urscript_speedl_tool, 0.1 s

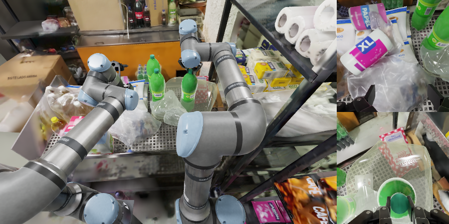R 123 578 809, 15 94 31, 89 0 -45, 31. L -266 617 668, 0 91 42, 100 0 -1, 87. Camera 940, -1 76 65, 100 2 0

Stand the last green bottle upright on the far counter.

speedl(in_tool([0.015, -0.039, 0.012, 0.00, 0.00, 0.00]), a=5) # right
rq_move(255) # right
speedl(in_tool([0.000, 0.000, 0.000, 0.00, 0.00, 0.00]), a=5) # left
rq_move(0) # left
